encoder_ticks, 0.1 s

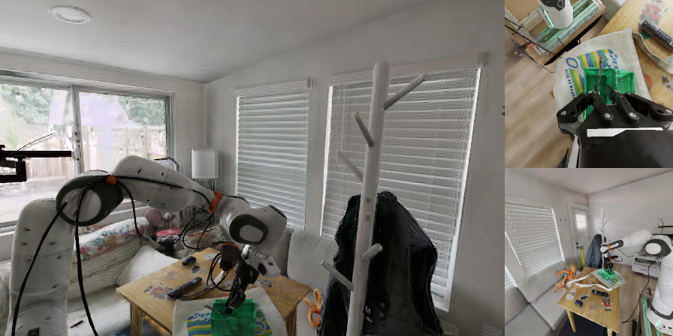R joints -8 7 -15 -111 9 94 16, 449 -149 77, -31 28 -91, 67 74 0, 26. Camera -48 -728 622, 70 70 -13, 71 -71 3
1956,2131,1875,783,2154,3120,2232,26

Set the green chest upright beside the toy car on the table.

1969,1972,1890,635,2072,3251,2294,26
